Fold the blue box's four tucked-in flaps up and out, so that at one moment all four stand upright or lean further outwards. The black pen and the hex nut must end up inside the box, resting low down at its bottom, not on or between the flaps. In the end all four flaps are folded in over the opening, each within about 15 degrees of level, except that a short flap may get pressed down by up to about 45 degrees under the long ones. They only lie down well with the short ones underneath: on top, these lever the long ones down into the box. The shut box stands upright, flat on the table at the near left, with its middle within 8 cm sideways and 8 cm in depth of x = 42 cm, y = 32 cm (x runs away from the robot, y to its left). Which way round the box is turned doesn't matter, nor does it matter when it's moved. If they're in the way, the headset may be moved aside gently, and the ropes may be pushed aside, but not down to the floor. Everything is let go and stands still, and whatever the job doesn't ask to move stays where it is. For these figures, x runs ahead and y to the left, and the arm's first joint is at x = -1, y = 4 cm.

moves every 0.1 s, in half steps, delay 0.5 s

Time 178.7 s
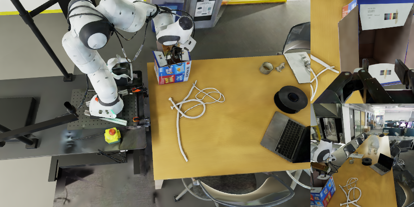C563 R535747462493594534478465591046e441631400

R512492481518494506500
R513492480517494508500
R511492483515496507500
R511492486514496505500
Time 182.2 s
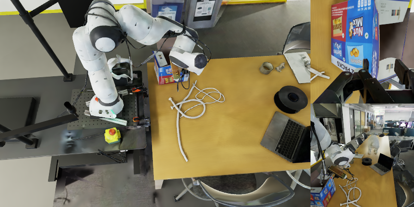C563 R541754451482578560481438576047e455633401

R496526512
R495524509
R497518508498502496460
R498514503498502496460
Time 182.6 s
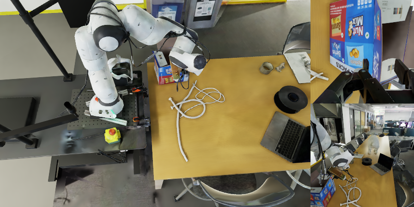C563 R541757454483578561482437575047e457634402

R499510502498502496460
R500508500498502496467
R500506500498502496477
R497506500498502496487
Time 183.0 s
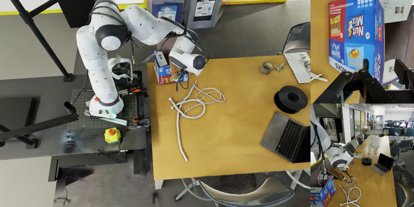C563 R541759455483577561482437575045e458635403

R496504499
R496502499
R495502496
R495502496
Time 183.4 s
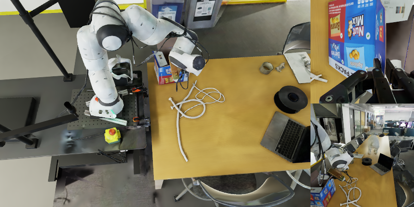C563 R541760456483577561482437575008e459635403

R495502496
R494502498
R494502498
R494502498
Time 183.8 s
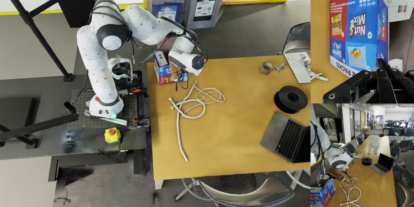C563 R541760456485578561481437576003e458635403

R494502498
R496502499
R496502499
hold
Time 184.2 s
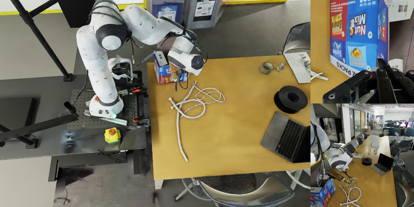C563 R541760456485578561481438576003e458635403

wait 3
R495498504488500499497
R494496508478500496497
R494492511468500493497
R493492515461500492497
R493492515461500492497
R493494515461500492497
R495494514461502492497
R496496512461502492497
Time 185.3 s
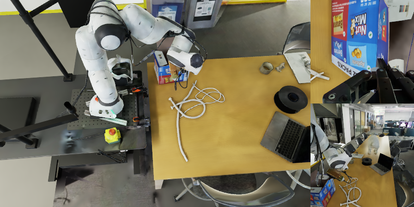C563 R541760456486581557481441578003e456634403

R496498512461504492497
R496498512461504492497
R497500510461504492497
R499500512462504493497
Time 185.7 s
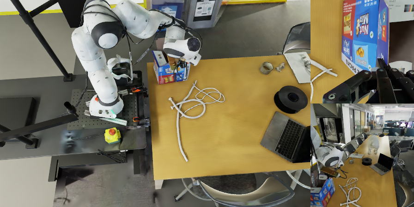C563 R540759459490590541477457587003e452633404

R501502511463504492497
R503504512462506493497
R503504512461506495497
R505506514459506494497
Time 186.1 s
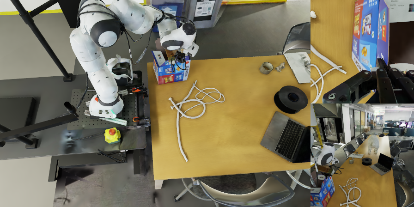C563 R538757462494597524475476594003e449632404

R507508513458506495497
R510508513458508495497
R513510513458508495497
R515510514458508495497
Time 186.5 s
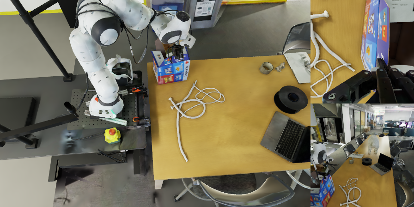C563 R537757464500600507473493596003e449632406

R515508509468508495497
R518508504478508498497
R518508499486510499540
R518506496490510500540
